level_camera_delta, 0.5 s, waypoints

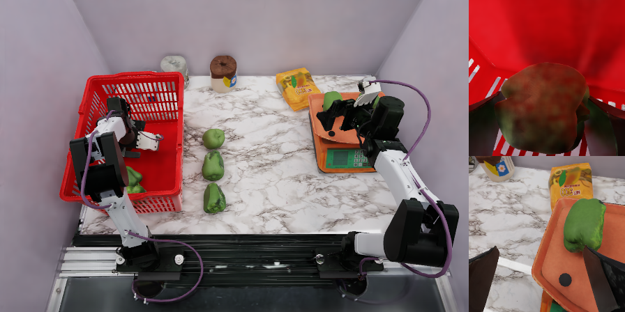R 315 727 572, -37 27 89, 93 15 35, 101. L -419 909 572, -16 93 32, -9 31 -95, 84. Camera 959, 0 87 49, 100 0 0

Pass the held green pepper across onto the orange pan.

R439466413506457523501 L611313441523531453459
